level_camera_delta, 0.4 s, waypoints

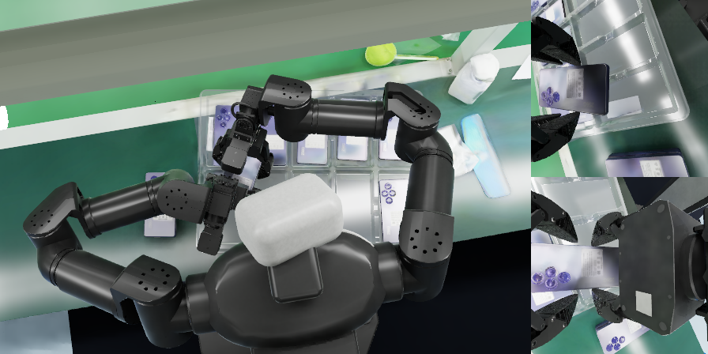R -61 1588 273, -13 91 -40, -95 0 32, 86. L -69 1593 245, 10 95 29, -95 0 32, 78. Camera 1700, 0 99 16, 100 0 0

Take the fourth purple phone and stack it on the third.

R502490504500500500506 L500500500500500500487
